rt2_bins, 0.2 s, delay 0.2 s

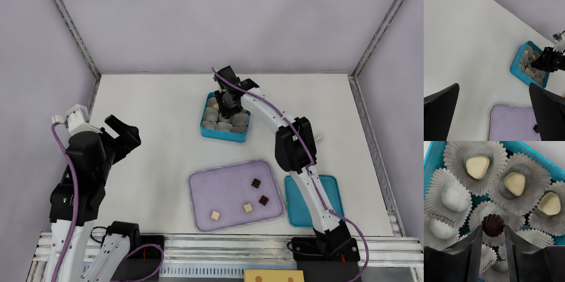R 495 -2 53, 46 19 -87, 37 -93 -1, 27. L 231 290 311, 92 10 -37, 27 -85 46, 86. Camera -160 18 965, 50 3 -86, 2 -100 -3

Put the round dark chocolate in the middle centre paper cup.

0 128 128 128 128 128 128 214 128 128 128 128 128 128 0
